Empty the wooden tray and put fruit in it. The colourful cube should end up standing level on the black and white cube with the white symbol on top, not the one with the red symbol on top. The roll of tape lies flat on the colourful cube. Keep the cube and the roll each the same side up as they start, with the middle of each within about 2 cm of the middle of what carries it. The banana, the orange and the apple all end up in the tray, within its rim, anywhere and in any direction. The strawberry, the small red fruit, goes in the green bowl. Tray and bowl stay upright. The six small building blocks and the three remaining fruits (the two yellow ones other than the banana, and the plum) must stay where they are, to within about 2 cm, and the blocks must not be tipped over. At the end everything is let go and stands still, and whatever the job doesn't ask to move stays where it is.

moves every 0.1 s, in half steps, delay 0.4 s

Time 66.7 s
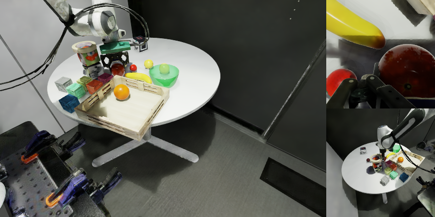C542 R438611449500600500405500468071e422487347

R497476497
R497452497
R505428489
R514406482
R529402465
R538406449
R545422434
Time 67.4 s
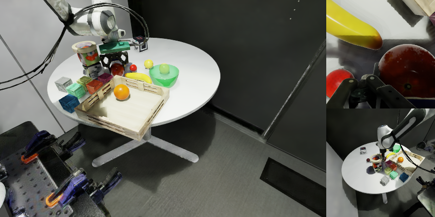C542 R437611449499600500405499468071e423486346

R549436425
R550450422
R549458423
R550464428
R551468431505498498490
